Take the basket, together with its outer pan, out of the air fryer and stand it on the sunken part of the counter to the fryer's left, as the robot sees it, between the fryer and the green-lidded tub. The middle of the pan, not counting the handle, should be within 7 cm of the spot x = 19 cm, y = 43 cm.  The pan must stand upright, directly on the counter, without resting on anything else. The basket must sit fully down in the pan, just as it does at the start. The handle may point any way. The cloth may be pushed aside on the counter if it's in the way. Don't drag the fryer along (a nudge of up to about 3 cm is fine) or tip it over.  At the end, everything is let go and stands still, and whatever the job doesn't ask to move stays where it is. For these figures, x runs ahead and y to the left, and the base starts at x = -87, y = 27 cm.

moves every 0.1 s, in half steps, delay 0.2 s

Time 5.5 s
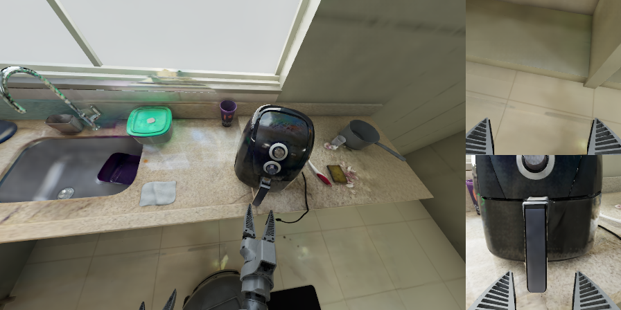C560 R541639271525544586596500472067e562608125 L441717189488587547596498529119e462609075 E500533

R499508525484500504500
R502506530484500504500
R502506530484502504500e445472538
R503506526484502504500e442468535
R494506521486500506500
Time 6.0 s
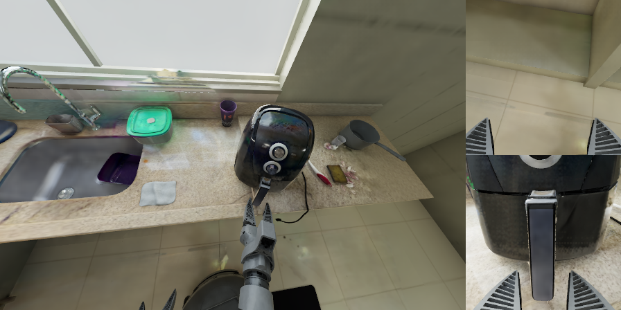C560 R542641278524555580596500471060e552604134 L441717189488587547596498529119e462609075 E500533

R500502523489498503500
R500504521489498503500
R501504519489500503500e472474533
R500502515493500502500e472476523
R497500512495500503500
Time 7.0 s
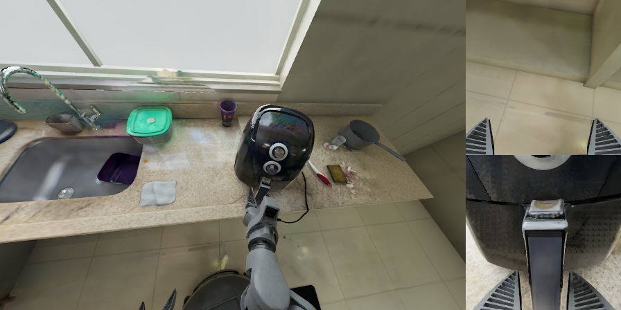C560 R542642286521566572596501471060e542595147 L441717189488587547596498529119e462609075 E500533

R502502509
R502506507496500501500
R505506506e490488512
R503504505
R499504502
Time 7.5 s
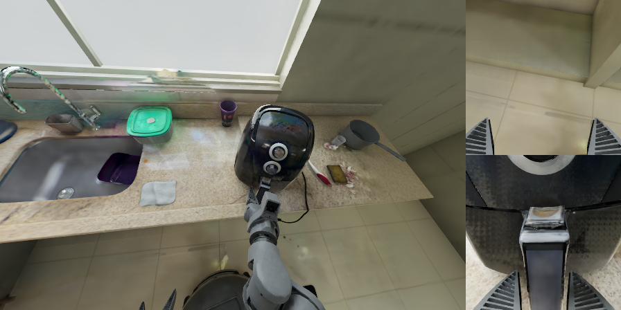C560 R543642289521568570596501471060e541593150 L441717189488587547596498529119e462609075 E500533

R504504501
R506504502
R505506504
R507504504
R507502506
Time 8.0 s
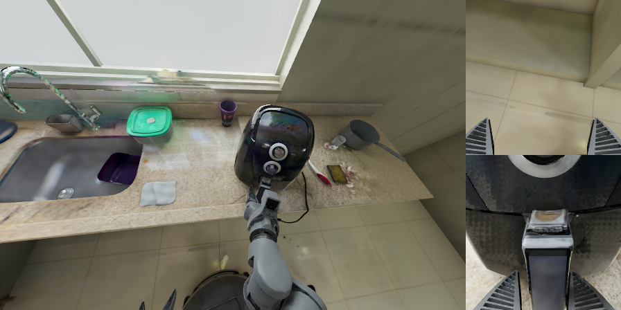C560 R543642289520569570596501471060e540592151 L441717189488587547596498529119e462609075 E500533

R507502506
R507504506
R507504506
R507502506
R507502504
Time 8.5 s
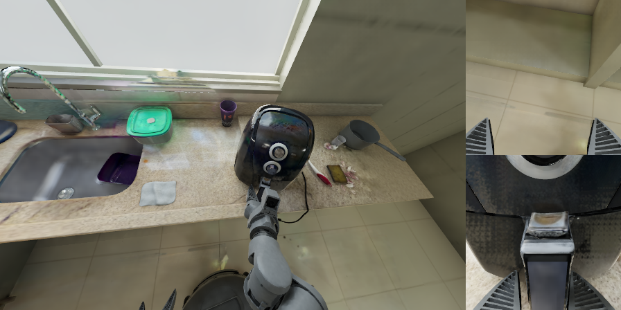C560 R543643290520569570596501471061e540592152 L441717189488587547596498529119e462609075 E500533

R505502504
R506502502
R506502502
R506502502
R506502502
R506502502
R506502502
R506502502
R506502502
R506502502
R506502502
R506502502
R506502502
R506502502498500499460
R506502502498500499460
R502502501500500500460
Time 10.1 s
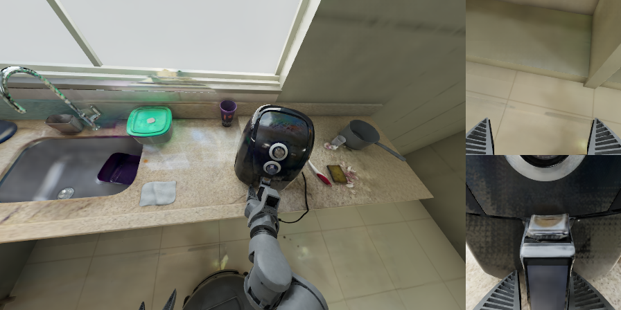C560 R544643291521569570596501471051e541591153 L441717189488587547596498529119e462609075 E500533

R502502501500500500460
R502502501500500500460
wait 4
R499502489
R494502477502500499490
R491502468505500497490
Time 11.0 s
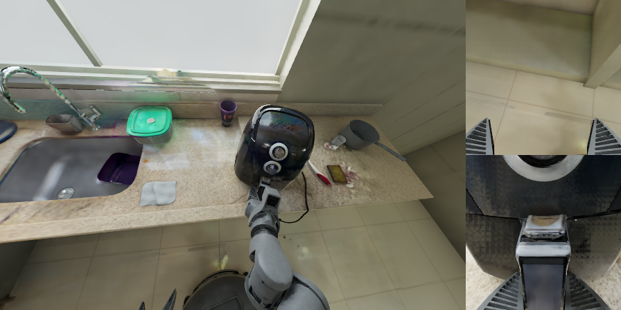C560 R544642291520569570596501471050e540592152 L441717189488587547596498529119e462609075 E500533

R492500469
R496498470504502499490
R496498470505502497490
R496498470
R496498470505500497490
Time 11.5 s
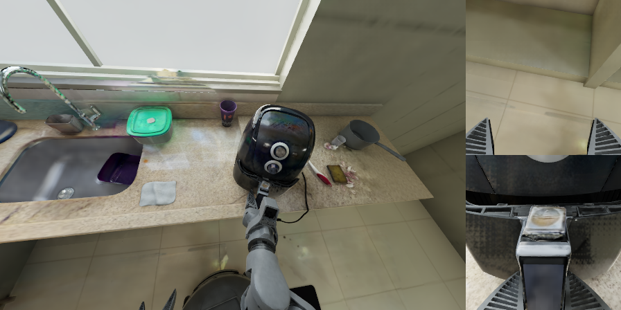C560 R541643284521566572596501472050e540595144 L441717189488587547596498529119e462609075 E500533

R496494472
R498494472
R500494473
R498494472
R496496470
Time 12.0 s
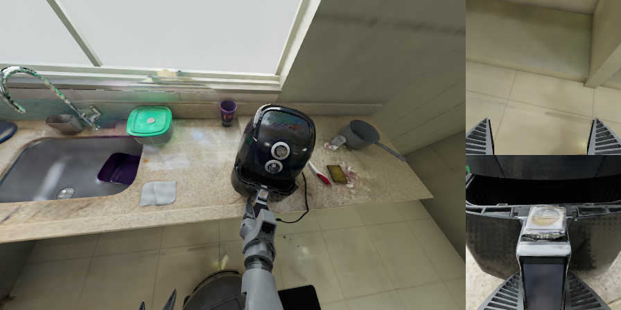C560 R539643276521565573596501472050e541597136 L441717189488587547596498529119e462609075 E500533

R498496470
R498496470
R498496472e489496472
R496496472e488494471
R492496471
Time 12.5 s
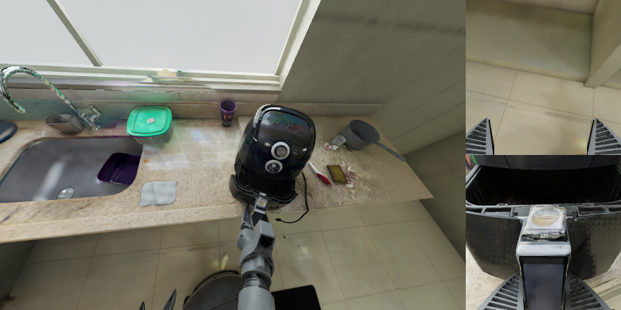C560 R537643269521565573596500472050e540598129 L441717189488587547596498529119e462609075 E500533

R492494471
R498494470
R500494471498502499490
R498496470
R496494472
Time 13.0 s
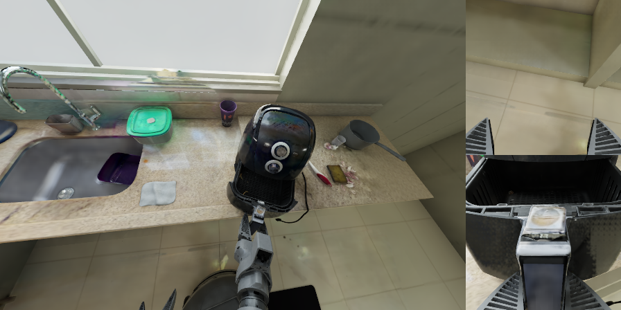C560 R535643262521565573596501472050e539598122 L441717189488587547596498529119e462609075 E500533

R496494472
R500492473
R500492473
R498492472
R500492473500504500490
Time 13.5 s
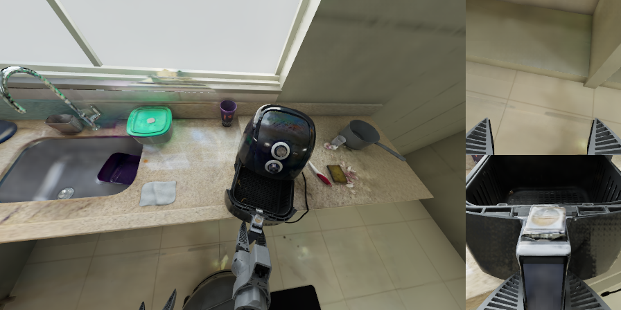C560 R532643255520566572596501473050e538597117 L441717189488587547596498529119e462609075 E500533

R500492473e493492475
R500490473
R496492470
R498492472
R500494473
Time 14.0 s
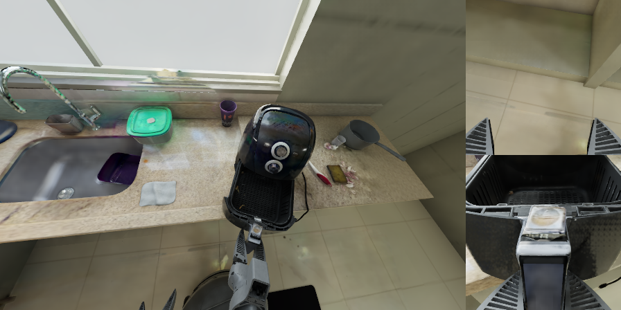C560 R530642248520566572596501472050e538596111 L441717189488587547596498529119e462609075 E500533

R500494473500502500490
R500494473
R496496472
R489496474500498500490
R490494476501498498490
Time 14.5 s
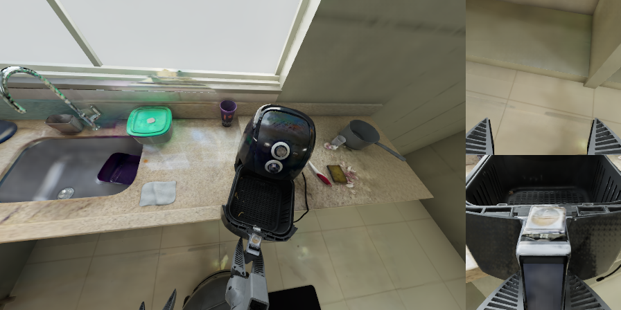C560 R528642241520567572596501472050e539596105 L441717189488587547596498529119e462609075 E500533

R490494476501496498490
R490496476
R490496478501496498490
R485496481502494499490
R486496483502492499490e502492473
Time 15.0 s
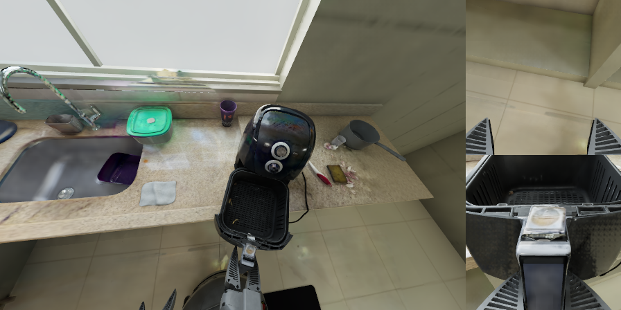C560 R523642235517567572597501476050e540595099 L441717189488587547596498529119e462609075 E500533

R484496485502492499490e497488474
R480496484500492500490
R475498486500490500490
R480496490500490500490
R480496490500490500490
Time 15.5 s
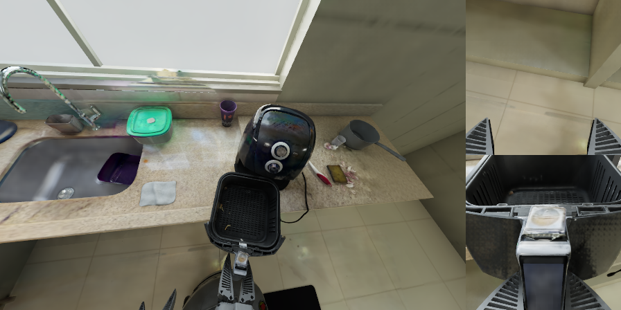C560 R517642231511567574599501485050e541594095 L441717189488587547596498529119e462609075 E500533

R485494494
R485496496502494501490
R484496497502494499490
R480496496500492500490e499496496
R482496497500492500490e497496497
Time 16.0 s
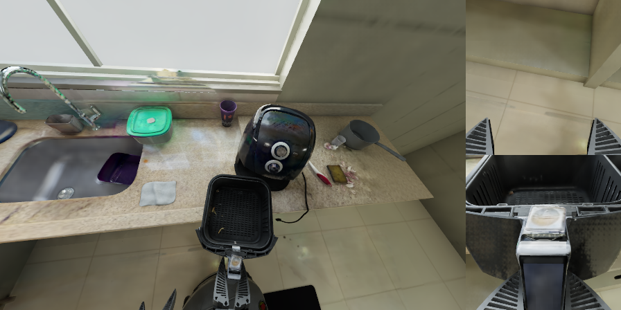C560 R513642229506566574600500491050e543595094 L441717189488587547596498529119e462609075 E500533

R488492499
R494492500502496499490
R489486503502494501490
R486476506502492501490
R481468509502492501490
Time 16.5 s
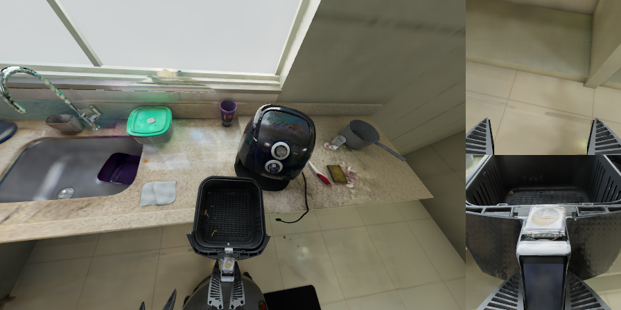C560 R509642228502567574600500498050e543595094 L441717189488587547596498529119e462609075 E500533

R479466508502492501490
R486476506
R493484504
R497490503
R497490503
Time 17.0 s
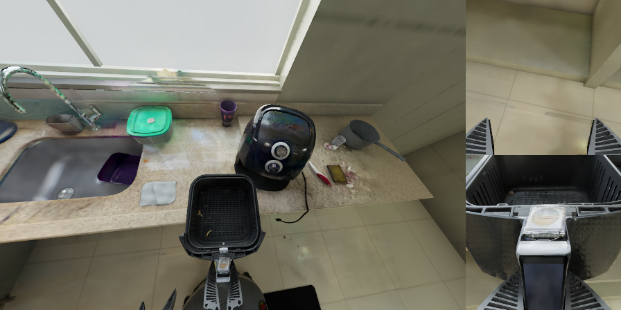C560 R506638229498567574600500503050e542596096 L441717189488587547596498529119e462609075 E500533

R497492503
R497492503
R499492502
R499494502
hold
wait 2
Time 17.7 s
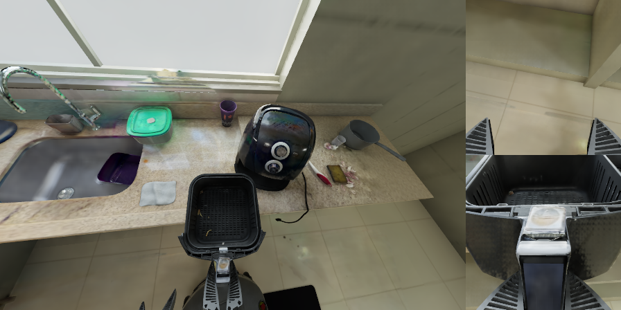C560 R505637229498567575600500503050e542596096 L441717189488587547596498529119e462609075 E500533

R490500507500496500490
R480500513500492500490
R475502516500488500490
R477504516499488498490
R482504520499488498490
R481502524500490500490
